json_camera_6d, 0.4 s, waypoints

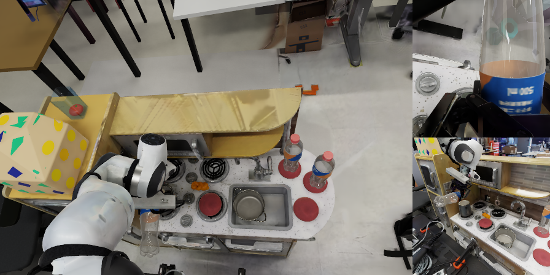R -202 265 993, -15 77 62, -98 -4 -19, 66. Camera 1141, -19 -49 -85
{"arm": {"position": [-0.202, 0.265, 0.993], "rotation": [0.124, 0.637, -0.761, -0.981, -0.037, -0.192], "gripper": 0.066}}

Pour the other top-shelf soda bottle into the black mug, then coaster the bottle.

{"arm": {"position": [-0.200, 0.266, 0.990], "rotation": [0.125, 0.638, -0.760, -0.981, -0.035, -0.191], "gripper": 0.025}}
